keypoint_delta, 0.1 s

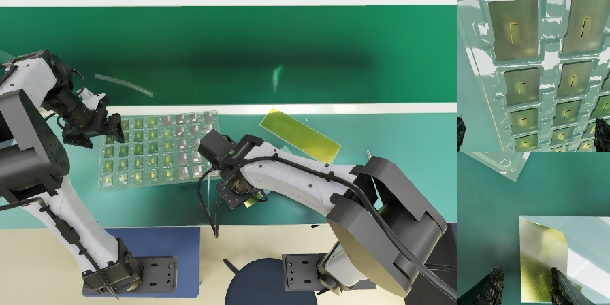R 38 703 161, 3 100 -2, 82 -1 58, 36. L -321 686 298, 23 96 -18, 97 -22 8, 94. Camera 722, 1 93 36, 100 -1 0

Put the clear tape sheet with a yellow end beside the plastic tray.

R501507499498499507491500501 L498493498497503506496501512
